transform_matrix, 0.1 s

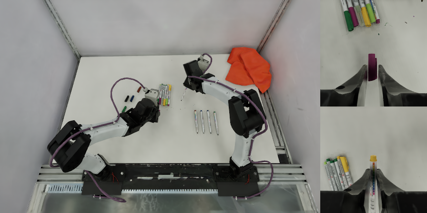R 457 -115 93, 70 -4 -71, -34 -90 -29, 10. L 286 58 82, 71 -40 -59, -37 -91 17, 13. Camera -165 10 949, 49 3 -87, 1 -100 -3
right matrix: 0.625 -0.338 0.704 0.457 -0.443 -0.896 -0.038 -0.115 0.643 -0.288 -0.709 0.093; gripper: 0.010
left matrix: 0.601 -0.373 0.707 0.286 -0.101 -0.913 -0.396 0.058 0.793 0.166 -0.587 0.082; gripper: 0.013

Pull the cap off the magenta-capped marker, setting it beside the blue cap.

right matrix: 0.723 -0.236 0.649 0.459 -0.299 -0.954 -0.014 -0.158 0.623 -0.184 -0.761 0.084; gripper: 0.000
left matrix: 0.580 -0.375 0.723 0.296 -0.143 -0.921 -0.362 0.105 0.802 0.106 -0.588 0.076; gripper: 0.000
